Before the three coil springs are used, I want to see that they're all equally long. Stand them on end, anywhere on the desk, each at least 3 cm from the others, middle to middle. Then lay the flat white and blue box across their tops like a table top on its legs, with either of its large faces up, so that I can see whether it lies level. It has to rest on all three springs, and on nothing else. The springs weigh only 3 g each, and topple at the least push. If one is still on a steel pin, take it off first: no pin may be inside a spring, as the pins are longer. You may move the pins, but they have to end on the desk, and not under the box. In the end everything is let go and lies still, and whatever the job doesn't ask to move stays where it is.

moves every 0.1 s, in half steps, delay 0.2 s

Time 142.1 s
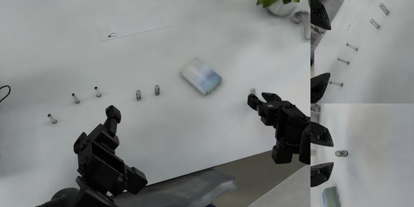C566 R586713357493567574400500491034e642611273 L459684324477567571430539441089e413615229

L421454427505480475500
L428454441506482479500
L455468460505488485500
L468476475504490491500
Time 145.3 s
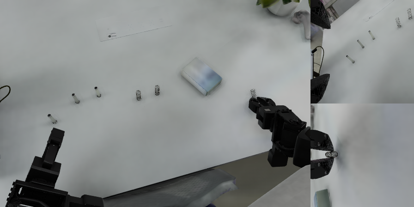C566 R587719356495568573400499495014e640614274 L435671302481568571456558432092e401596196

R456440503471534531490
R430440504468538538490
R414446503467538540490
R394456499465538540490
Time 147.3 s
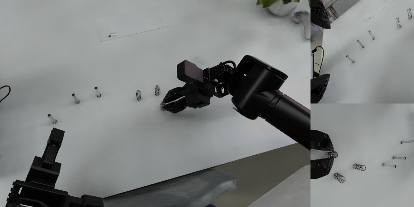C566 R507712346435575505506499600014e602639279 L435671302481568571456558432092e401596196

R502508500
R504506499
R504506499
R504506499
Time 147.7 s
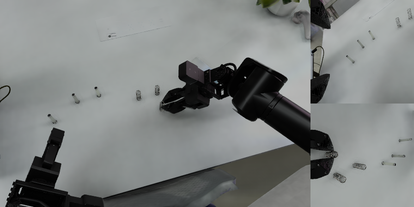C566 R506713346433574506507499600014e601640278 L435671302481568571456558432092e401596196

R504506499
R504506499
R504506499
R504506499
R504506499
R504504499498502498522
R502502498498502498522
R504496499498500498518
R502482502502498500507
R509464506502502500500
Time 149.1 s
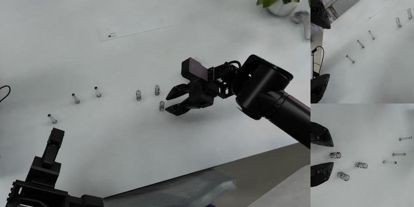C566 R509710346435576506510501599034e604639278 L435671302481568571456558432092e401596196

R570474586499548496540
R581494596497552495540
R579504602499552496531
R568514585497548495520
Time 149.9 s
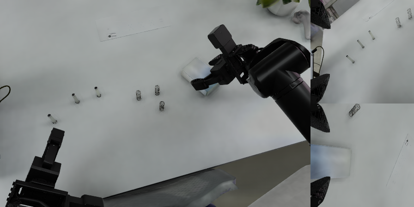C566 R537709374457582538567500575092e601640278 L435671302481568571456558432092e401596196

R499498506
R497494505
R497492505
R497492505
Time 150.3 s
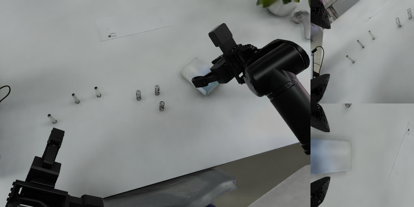C566 R539711377462582542573499568092e596642278 L435671302481568571456558432092e401596196

R497492505
R497492505
R497494504
R498496502
hold
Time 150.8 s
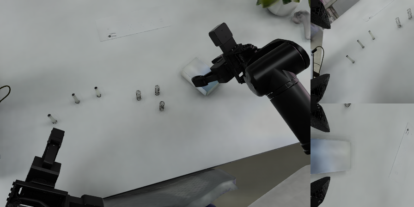C566 R539710378462582542573499568092e596642278 L435671302481568571456558432092e401596196

hold
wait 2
R500508502
R501514506
R503526505
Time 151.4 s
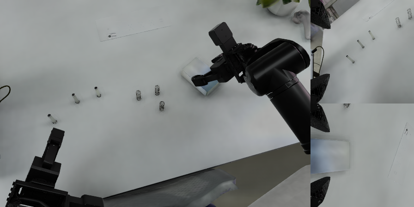C566 R539710378461582543573499568092e596642278 L435671302481568571456558432092e401596196

R501532504
R502538500
R502538498
R502530498
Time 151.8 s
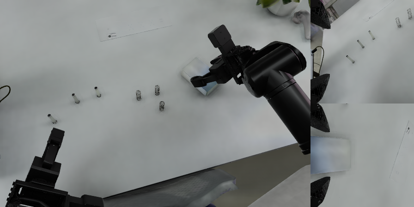C566 R539714379461582543573500568092e595642278 L435671302481568571456558432092e401596196

R502524498
R502514498498500500485
R502508498498500500485
R500502500500500500483
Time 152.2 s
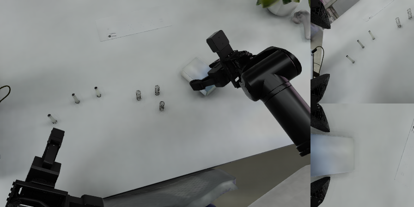C566 R539720379461582542574500568091e594642278 L435671302481568571456558432092e401596196

R500500500500498500490e509494508
R500500498498498500477e511492508
R504502499498500498478
R502502498500500498481
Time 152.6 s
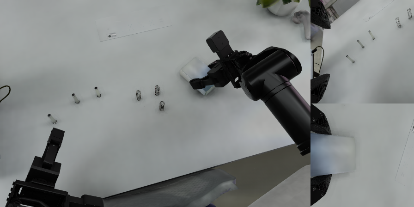C566 R538720379460582542573501568076e594641279 L435671302481568571456558432092e401596196

R502502498500500500481
R502502498500500500481
hold
hold
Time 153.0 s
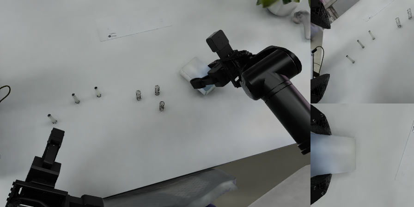C566 R539720379461582542573500568074e594641279 L435671302481568571456558432092e401596196

hold
R500494500
R500486500
R491458496500496500490
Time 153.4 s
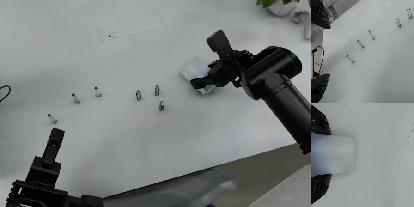C566 R539720379461582542573500568074e595641279 L435671302481568571456558432092e401596196

R479430494500492500490
R450406486502486502490
R429396476504480503490
R400412459504478503490
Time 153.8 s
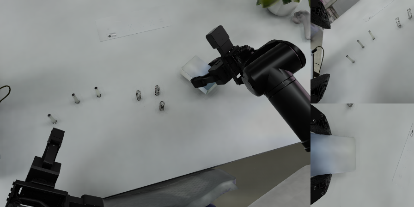C566 R537712377461583539571500570074e596640280 L435671302481568571456558432092e401596196

R384432448504478503490
R370468439502476502490
R370492439502474502490
R394522448500476500490
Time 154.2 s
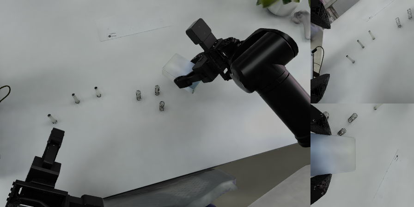C566 R518698368455583534560500580074e593639282 L435671302481568571456558432092e401596196

R415538458502478500490
R452542476500486500490
R473536484500490500490
R490520498
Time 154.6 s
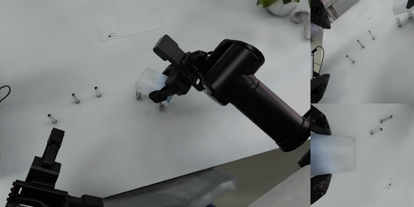C566 R499703358450582527547500588074e585639282 L435671302481568571456558432092e401596196

R494508501
R494502501
R496502499e507492507
Re509492508
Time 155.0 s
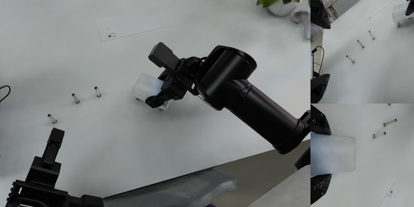C566 R497707357449582526544500590074e584639282 L435671302481568571456558432092e401596196

hold
hold
hold
R502500500500500500519
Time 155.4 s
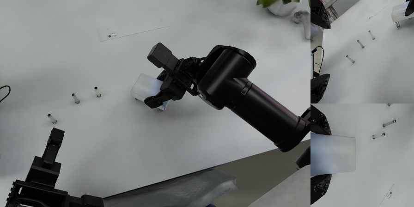C566 R496707357449582525544500590074e585638283 L435671302481568571456558432092e401596196

R502500500500500500519
R502500500500500500516
R498498500500500502507
R498492500
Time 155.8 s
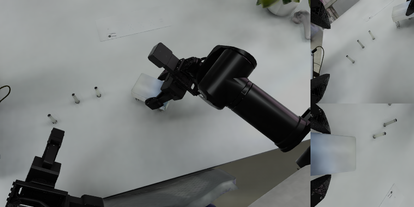C566 R497707357449582526544500590085e585638283 L435671302481568571456558432092e401596196

R500486498
R504468499e516488511
R507456497e520486514
R523438498
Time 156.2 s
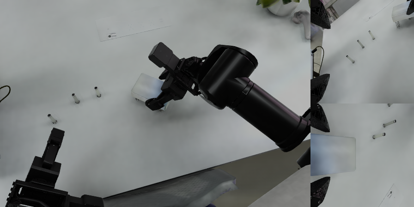C566 R497706356449582525544500590092e586638283 L435671302481568571456558432092e401596196

R533426490
R551424492
R556432485
R547454487
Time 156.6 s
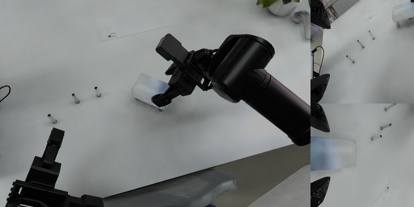C566 R503694354449582525544500590092e593636285 L435671302481568571456558432092e401596196

R533470490
R516486493
R504494499
hold
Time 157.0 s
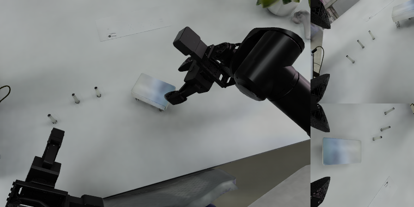C566 R511687352449582525544500590092e600635284 L435671302481568571456558432092e401596196

hold
hold
hold
hold
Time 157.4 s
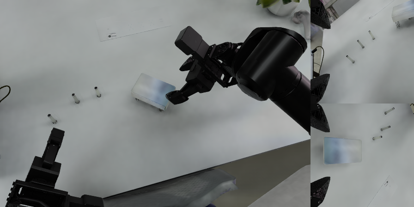C566 R512686352449582526544500590092e601635284 L435671302481568571456558432092e401596196

hold
hold
hold
hold
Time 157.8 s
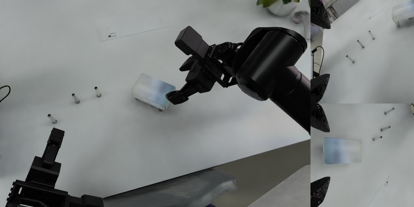C566 R512686352449582526544500590092e601635284 L435671302481568571456558432092e401596196

hold
hold
hold
hold
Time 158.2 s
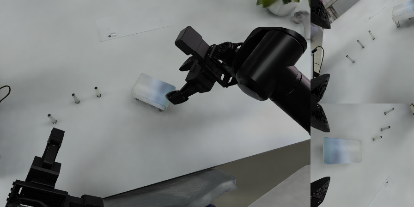C566 R512686352449582526544500590092e601635284 L435671302481568571456558432092e401596196

done
